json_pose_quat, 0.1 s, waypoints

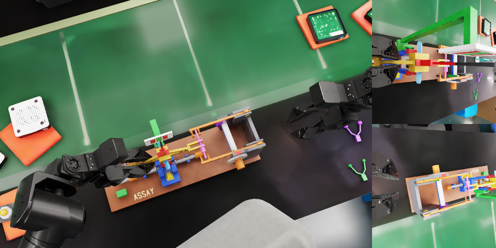R 328 -301 207, 9 49 -87, 99 -17 0, 23. L 371 60 156, 2 -71 -71, -100 -2 0, 8. Camera 153 38 1142, 28 -9 -96, -32 -95 0
{"right": {"position": [0.328, -0.301, 0.207], "rotation": [0.167, -0.740, -0.621, -0.198], "gripper": 0.023}, "left": {"position": [0.371, 0.060, 0.156], "rotation": [0.268, 0.658, -0.648, 0.275], "gripper": 0.008}}

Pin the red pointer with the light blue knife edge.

{"right": {"rotation": [0.168, -0.739, -0.621, -0.198], "gripper": 0.024}, "left": {"position": [0.372, 0.061, 0.151], "rotation": [0.269, 0.657, -0.650, 0.272], "gripper": 0.000}}
